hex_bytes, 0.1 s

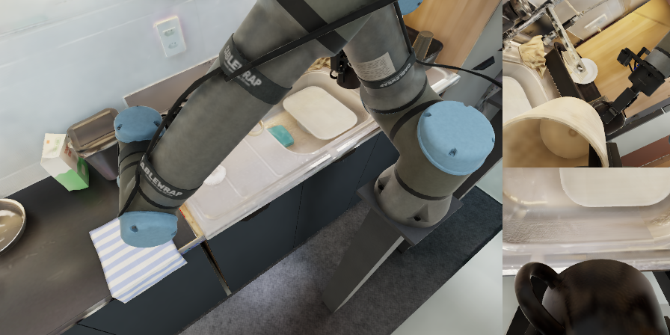R 277 576 760, 16 95 -26, 85 0 53, 77. L -56 500 527, 63 13 77, 47 -85 -24, 7. Camera 800, -5 80 59, 100 6 0

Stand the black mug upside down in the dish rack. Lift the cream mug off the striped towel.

83194A80E7DB8017B89597E686B8A874583683CFFF
